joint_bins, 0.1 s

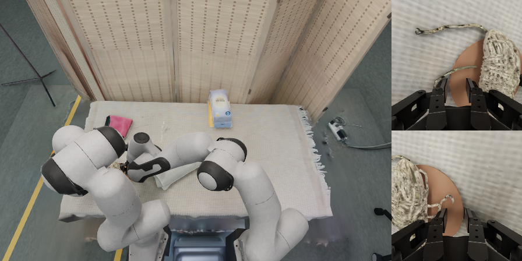R joints 40 49 25 -97 -2 153 -7, 302 406 28, -15 32 -94, 30 -89 -35, 29. L joints 29 15 23 -148 -39 147 21, 252 548 27, 11 -26 -96, 35 -89 29, 29. Camera -110 48 1203, 52 2 -86, 8 -100 3

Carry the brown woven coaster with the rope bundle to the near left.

127 126 129 127 129 126 128 108 128 125 129 127 131 126 125 107
